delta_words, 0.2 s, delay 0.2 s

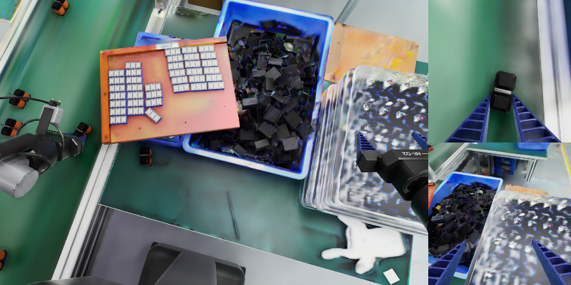R 335 509 144, 1 60 80, 100 -1 0, 103. L -409 796 225, 12 83 54, 97 0 -22, 34. Camera 820, 0 97 25, 100 0 0

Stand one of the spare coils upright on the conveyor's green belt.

L up 1 tipaway 0 open 24
